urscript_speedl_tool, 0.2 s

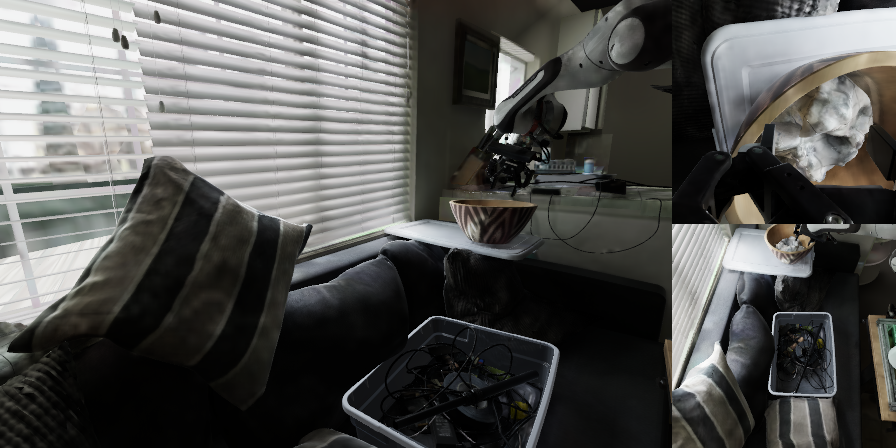R 581 143 1145, -9 94 33, -65 -31 70, 69. Camera 392, -1 21 98, 100 3 0

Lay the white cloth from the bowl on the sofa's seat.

speedl(in_tool([-0.009, 0.034, 0.008, -0.01, 0.00, -0.39]), a=5)
rq_move(44)
